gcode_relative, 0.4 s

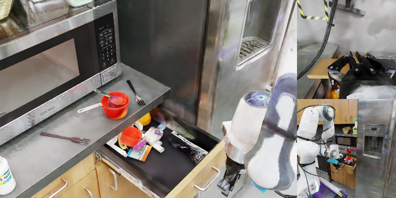R 381 59 -67, 5 1 -100, -15 99 0, 22. Camera 101 603 720, 59 -51 -63, -66 -75 0

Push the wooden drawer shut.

G91 G1 X18.3 Y-3.4 Z-29.7 A-0.1 B0.4 C-0.1 S21.9
